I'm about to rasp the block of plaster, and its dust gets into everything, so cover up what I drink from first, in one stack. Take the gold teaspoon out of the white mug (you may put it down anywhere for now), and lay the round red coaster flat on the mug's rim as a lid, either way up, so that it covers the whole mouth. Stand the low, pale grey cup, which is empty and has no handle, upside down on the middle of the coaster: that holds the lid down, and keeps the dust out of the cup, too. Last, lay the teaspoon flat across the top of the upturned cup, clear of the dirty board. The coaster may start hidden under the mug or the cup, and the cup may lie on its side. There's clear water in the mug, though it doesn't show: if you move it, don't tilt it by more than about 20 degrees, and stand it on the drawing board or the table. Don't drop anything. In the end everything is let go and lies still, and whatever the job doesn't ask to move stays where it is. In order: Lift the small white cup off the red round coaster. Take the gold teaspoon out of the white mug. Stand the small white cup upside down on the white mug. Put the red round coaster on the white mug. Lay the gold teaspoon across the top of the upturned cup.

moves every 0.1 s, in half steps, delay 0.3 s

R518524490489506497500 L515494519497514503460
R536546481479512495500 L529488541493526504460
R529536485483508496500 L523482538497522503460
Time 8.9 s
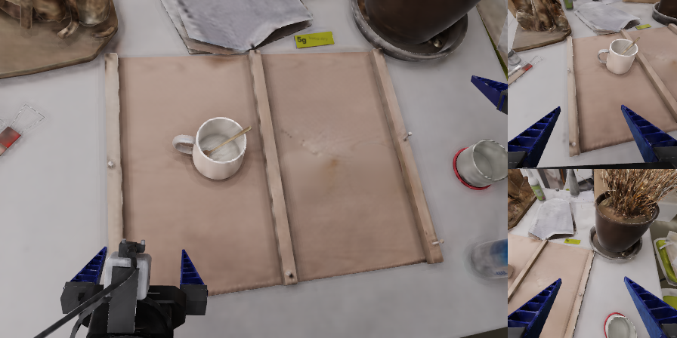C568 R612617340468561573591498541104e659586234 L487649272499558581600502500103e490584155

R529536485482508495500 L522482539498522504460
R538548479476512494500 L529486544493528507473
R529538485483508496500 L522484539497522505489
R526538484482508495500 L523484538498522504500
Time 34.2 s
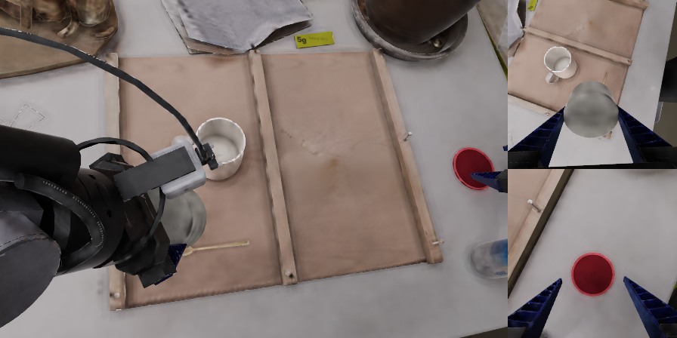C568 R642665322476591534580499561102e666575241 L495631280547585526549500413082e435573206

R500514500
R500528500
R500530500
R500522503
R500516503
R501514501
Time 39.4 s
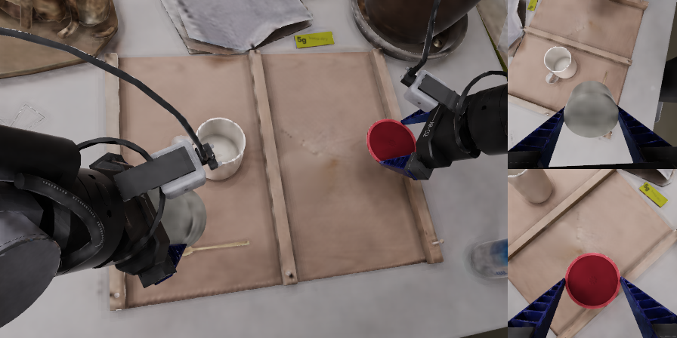C568 R583648320464591522550499587091e651582262 L495631280547585526549500413082e435573206

R456498499500490500490
R441498500500488500490
R427496496500486500490
R456498499500492500490
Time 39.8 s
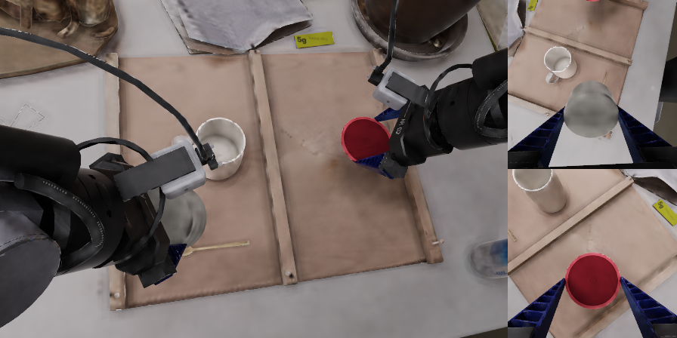C568 R571648320463591519543499590091e644585268 L495631280547585526549500413082e435573206

R456498499500492500490
R442498498500488500490
R425494497500484500490
R457498500501492499490
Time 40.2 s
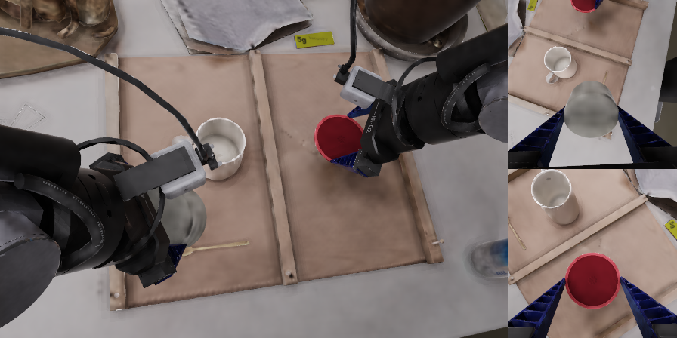C568 R559647319461591516536499593091e635586273 L495631280547585526549500413082e435573206

R457498500501492499490
R441498497500488500490
R431494498500486500490
R457498500500492500490
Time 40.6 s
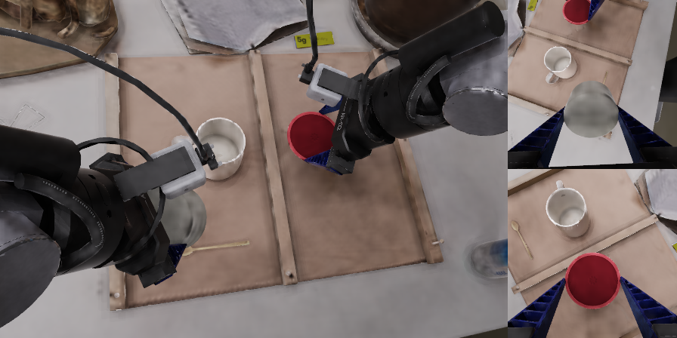C568 R548647319460591513528498596091e626586277 L495631280547585526549500413082e435573206

R465498499500494500490e466502504
R465500499500494500490
R465496499499494501490
R474498501
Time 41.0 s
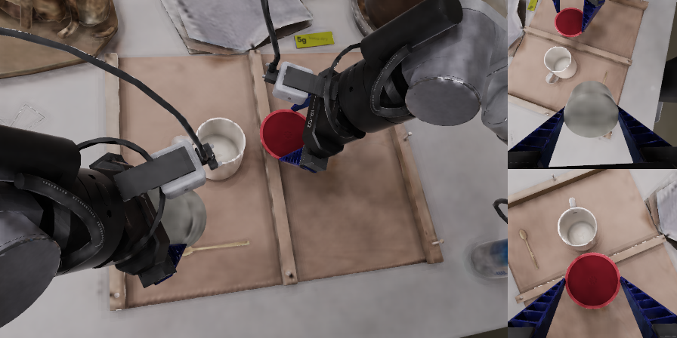C568 R537646318459591510521498598091e617586280 L495631280547585526549500413082e435573206

R477498499500496500490
R482498500
R484498501500496500490
R487500501
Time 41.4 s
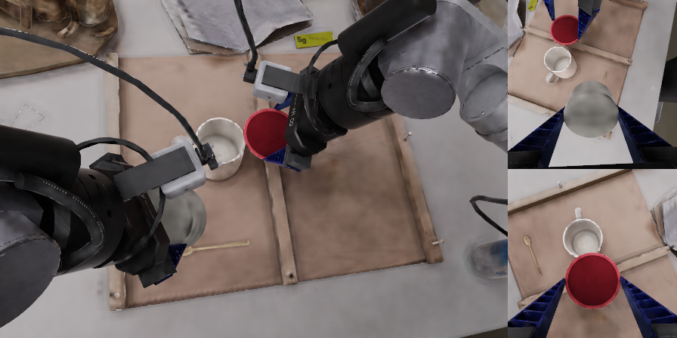C568 R530646318459591508517499599091e611586281 L495631280547585526549500413082e435573206

R487500501
R486500499500498500490
R487498501
R493498501
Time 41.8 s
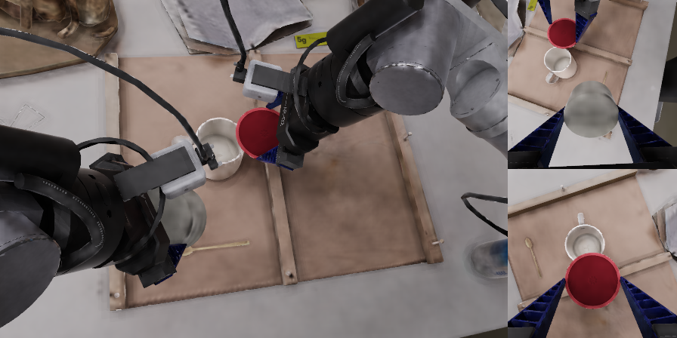C568 R527646318459591507515499599091e608585282 L495631280547585526549500413082e435573206

hold
hold
hold
R472502498
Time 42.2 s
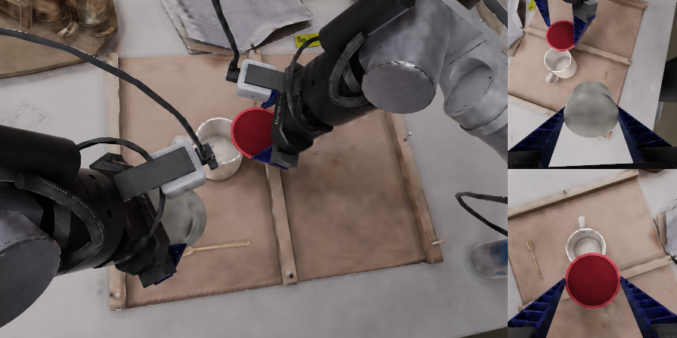C568 R526645318459591507514499599091e606585282 L495631280547585526549500413082e435573206

R451504496
R449504494
R463512498
R473516497
R480516499e487488506
R484512501e490484509
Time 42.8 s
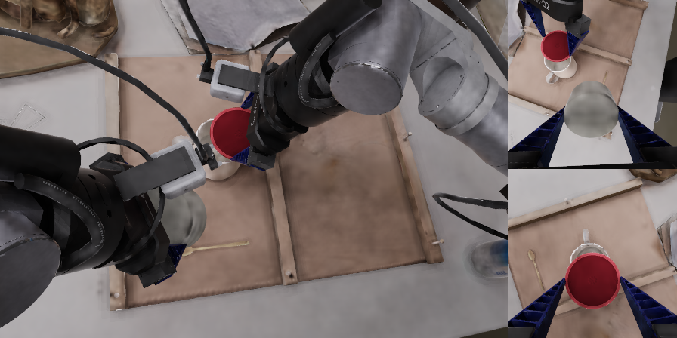C568 R517646317458591507514499599091e599584283 L495631280547585526549500413082e435573206

R491510502
R492508500
R490506498
R494508500
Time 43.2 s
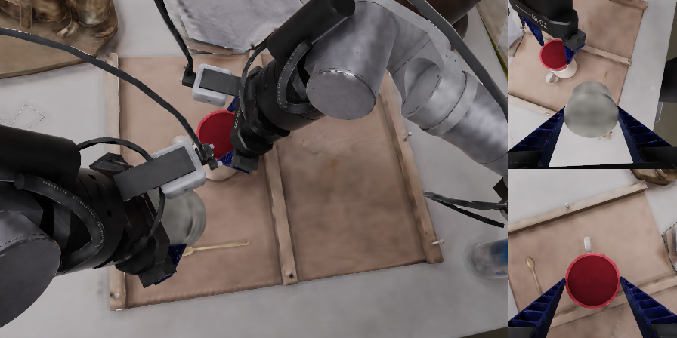C568 R512649317458591507514499599091e595582283 L495631280547585526549500413082e435573206

R499512501e501490507
R501512501e505488509
R505506503
hold
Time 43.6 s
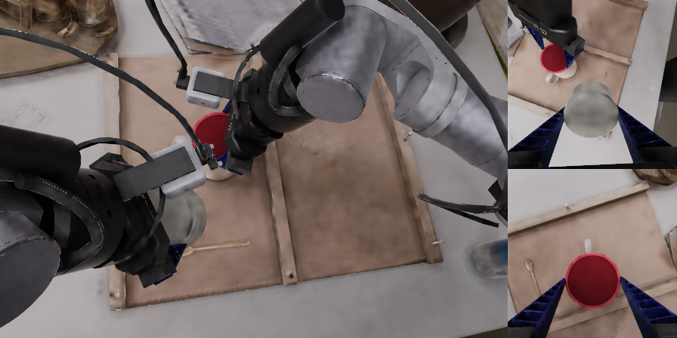C568 R511651316458591507514499599091e594582283 L495631280547585526549500413082e435573206

hold
hold
R500500500500498500514 L501500501
R500500500500498500514
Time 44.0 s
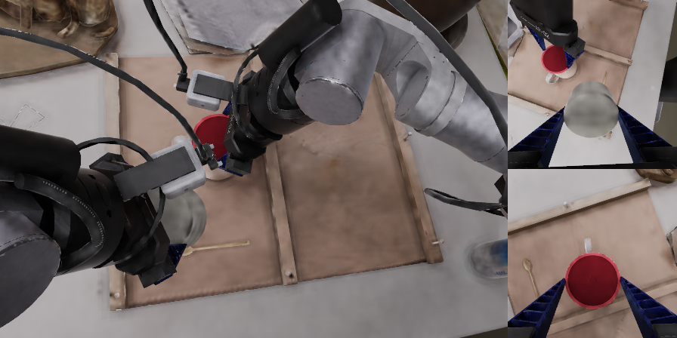C568 R511652317459591507514499599091e594581284 L495631280547585526549500413082e435573206

R501496501500500500510 L503500503
R501492501
R515468502500502500500 L501500504
R531446505500506500500e543476521 L501502504
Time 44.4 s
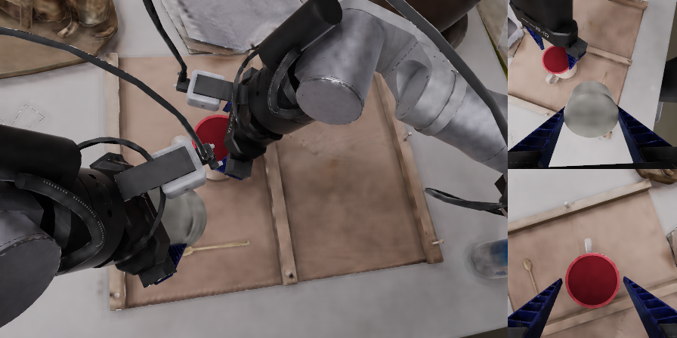C568 R511652317459591507514499599102e595580284 L495631280547585526549500413082e435573206

R531446505501506501500e543476521 L503502503
R544468504503506500500 L504500504
R561484502500510500500 L504500507
R572490505500512500500 L504502510
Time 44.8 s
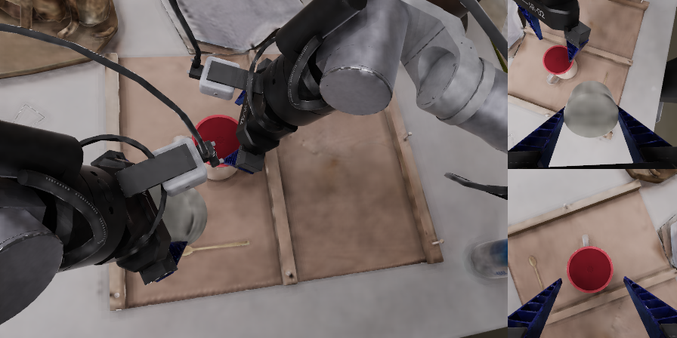C568 R515645317459591508518499598103e600578287 L495631281546585526549500413082e435574207

R542492502 L504502507
R540494502500506500500 L507502510
R558490505500510500500 L510502518
R573490507500512500500 L512502522
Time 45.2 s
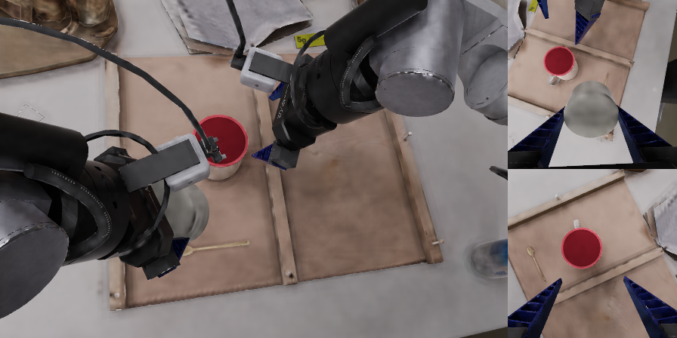C568 R527641318460591512525498597103e612577287 L496631282546585526549500413082e436574209

R541492501499506501500 L508502515
R541494501500508500500 L513504529495500510490
R558490505500512500500 L521508548489500518490
R572490508500512500500 L529504560490502519490
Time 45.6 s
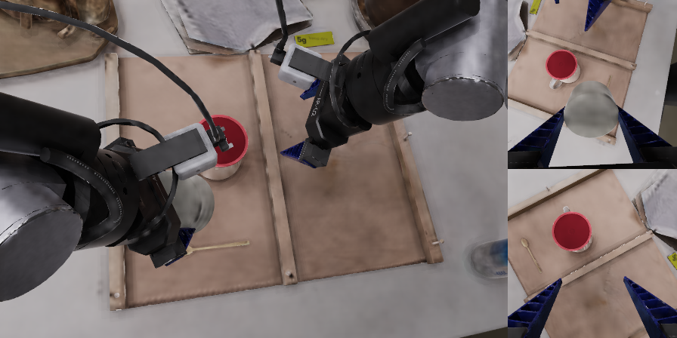C568 R539639320461591515531498595103e622577285 L497632286547585526549500413082e437576214

R542494505500506500500 L519504536495502512490
R542494502500508500500e532504482 L519504536494502511490
R558490505499510501500e545500476 L520510546489500518490
R572490508500512500500 L528506558489500521490
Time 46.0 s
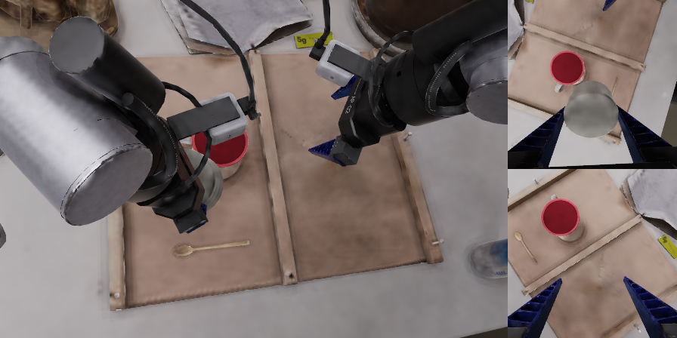C568 R550638321462591518539498592103e632576282 L501633294537591521549500413082e442578231

R542492505501508501500 L518504535494500514490
R542492502500508500500 L518504538495502512490
R558490505500510500500 L520510549489500518490e551468578
R569490508500512500500 L527506557489500521490e563458586
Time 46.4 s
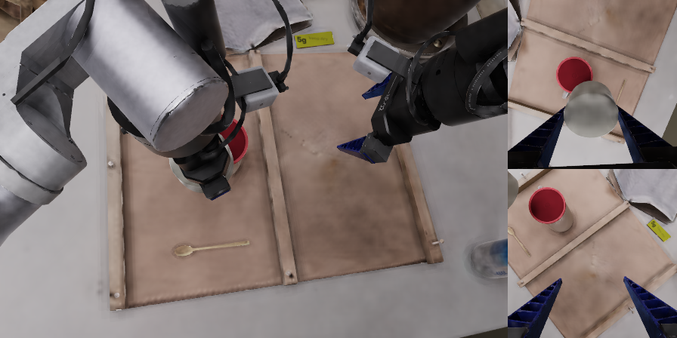C568 R561636322464591520545498589103e640575278 L505635303526596515549500413082e451578247

R542494502500508500500 L512502537494500514490
R535494503501506501500 L509514522497500508490
R538494504501506501500 L506526519495500507490
R542494505500508500500 L510526518495502507490e527486524
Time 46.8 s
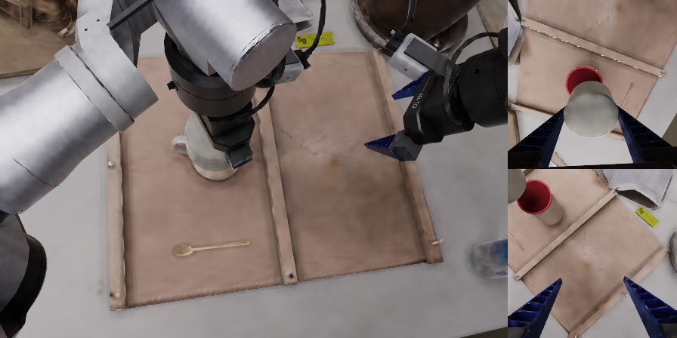C568 R573634323465591523552498585103e648572274 L509636312515599508549500413082e460574260

R530494503 L506520516498500507490e520482522
R524496503500504500500 L505516512497500505490
R518496502 L505512509
R515496502500502500500 L504510510500500503490
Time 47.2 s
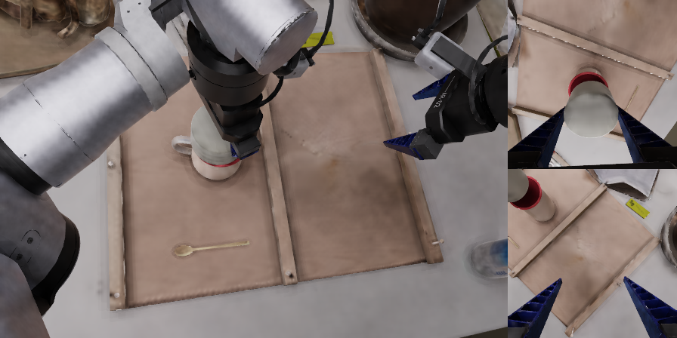C568 R580633323466591525556498583103e653570271 L511641316510599505548500413082e466572265

R514498504 L504508507
R508498500500502500500 L504504504499500501490
R504498502 L503506503e504488507
R501500501 L501510501e500488506
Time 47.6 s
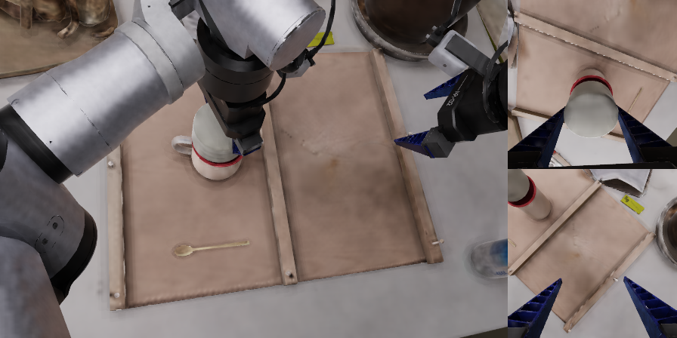C568 R584633324467591525558498582103e655568269 L511643318507600504549500413082e469571267

L496510501
L497508500
hold
hold
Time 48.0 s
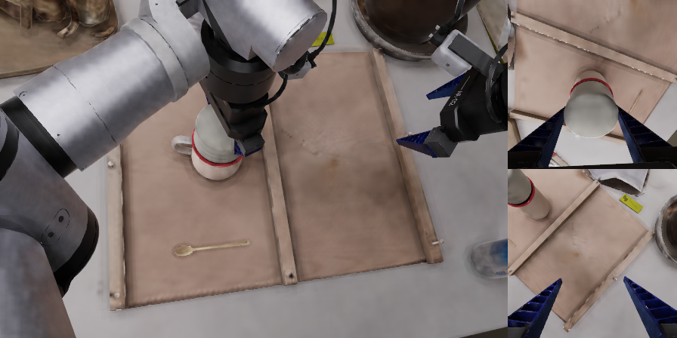C568 R585633324467591526559498581103e656568269 L512645318507600504549500413082e470570268

hold
hold
L500500500501500501522
L500500500501500501522
L500496500500502500516
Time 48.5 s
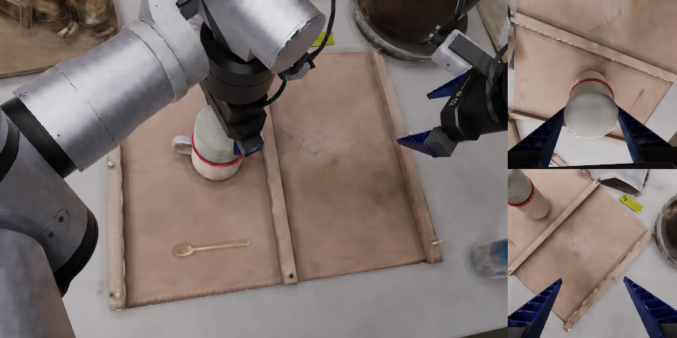C568 R585633324467591526558498581103e656568269 L512645318507600504549500413082e470570268

L500492500
L499460501
L500426503
L503434479501504499500
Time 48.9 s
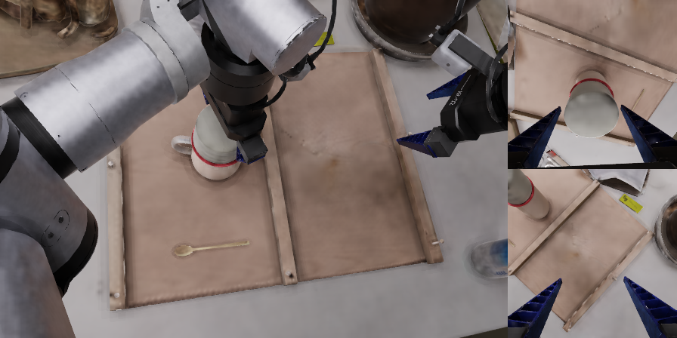C568 R585633324467591526558498581103e656568269 L512645318507600504548500412102e469570268

L500460449501508499500
L499478439500510500500e456478483
L499486439501512499500e457476482
L496490436503514500500
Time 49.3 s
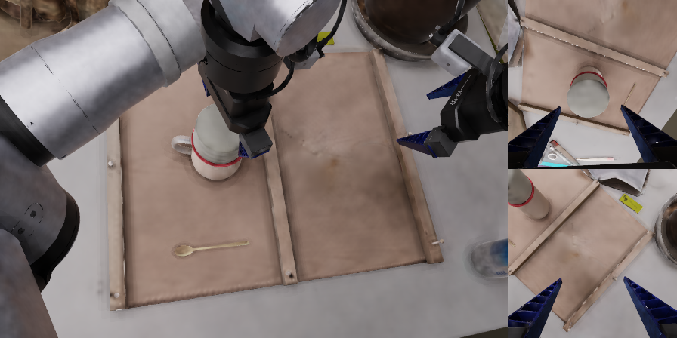C568 R585633324467591526558498581103e656568269 L511635314507600503547500412102e466566268

L499496436500512500500
L499504433500512500500
L497508430500512500500
L498510438500512500500e471488480
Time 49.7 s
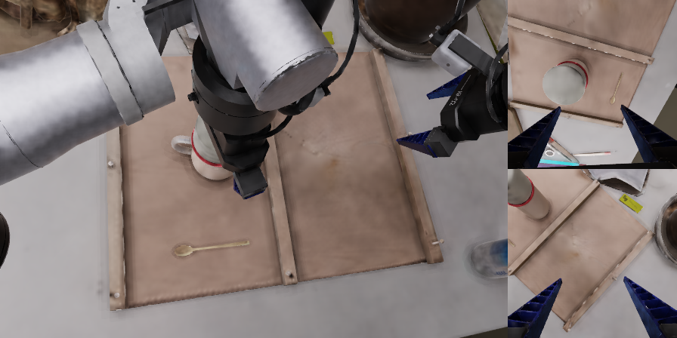C568 R585633324467591526558498581103e656568269 L511632301508600503540500408102e457563263

L499528448501512499500e478494482
L499544450501512501500
L498546453499510501500
L500552467499510499500
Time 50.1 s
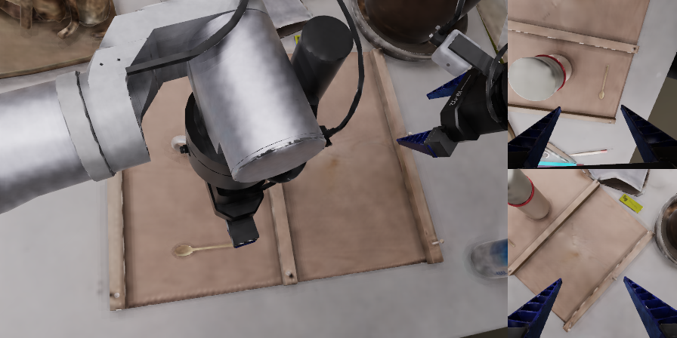C568 R585633324467591526558498581103e656568269 L510635289508600503532500405102e451563258

L498558477501510499500
L498556477500508500500
L502534485
L500528492
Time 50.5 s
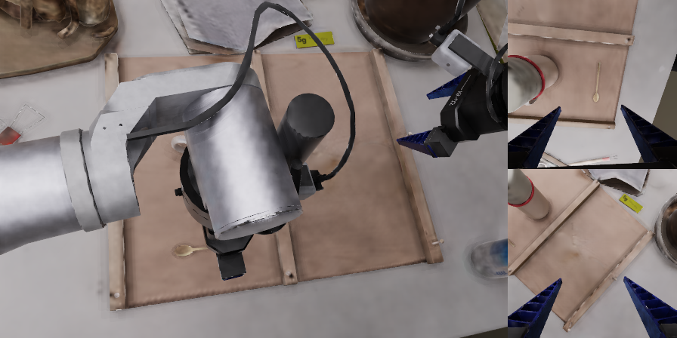C568 R585633324467591526558498581103e656568269 L510645281509600503525501403102e449567254

L502530493500504500500
L502528490
L502522493500504500500
L502518496
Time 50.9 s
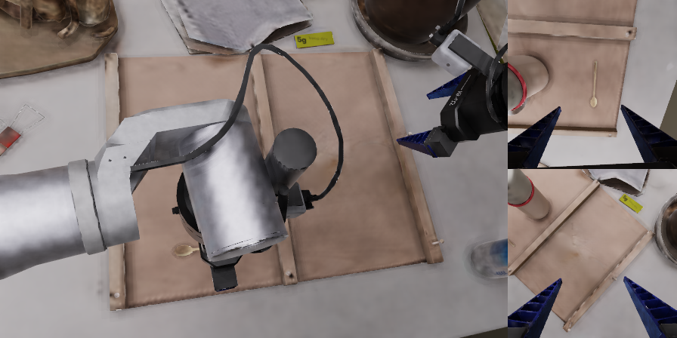C568 R585633324467591526558498581103e656568269 L509653279509600503522501402102e449571252

L502514496
L502512496
L502512496499502499500
L502510496
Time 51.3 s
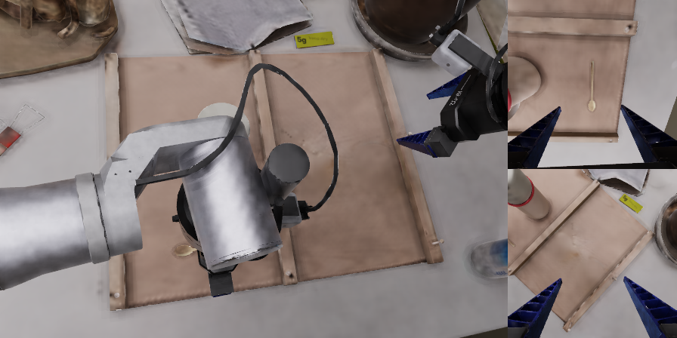C568 R585633324467591526558498581103e656568269 L509658278508600502520500402102e450573251

L500510497500502500500
L503508497
L503504497
hold
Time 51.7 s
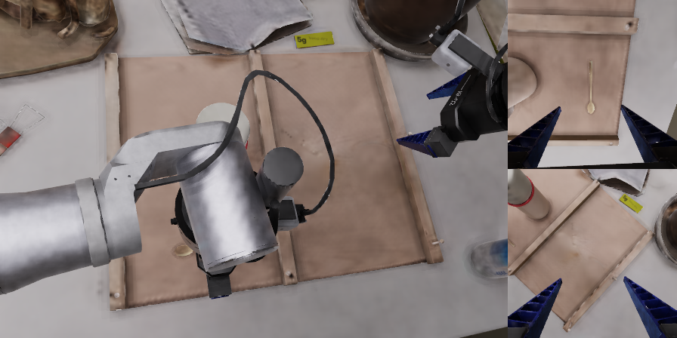C568 R585633324467591526558498581103e656568269 L509660277509600501519500402102e450574250

hold
hold
L501520501501502499460
L501538501501502499460
L500536497499500501460
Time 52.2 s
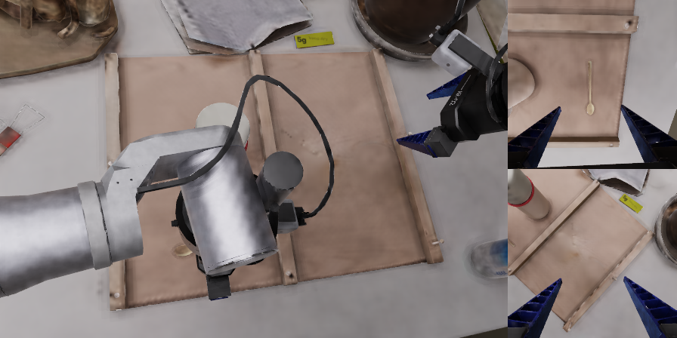C568 R585633324467591526558498581103e656568269 L509661277509600501518500402102e450575250

L501528499500500500460
L500524500500502500466
L499520499499502501482
L501516501500500500495
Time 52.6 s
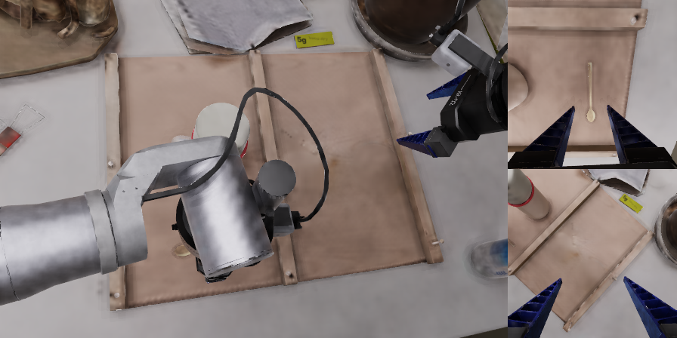C568 R585633324467591526558498581103e656568269 L510667277509600502517501402048e451577249

L500514500
L500512500
L500510500
L501508499
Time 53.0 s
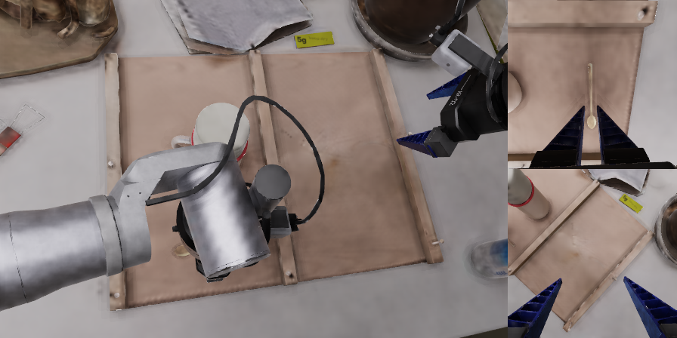C568 R585633324467591526558498581103e656568269 L510671277509600502517500401022e452579249

L501508499
L503508500
L500506500
hold
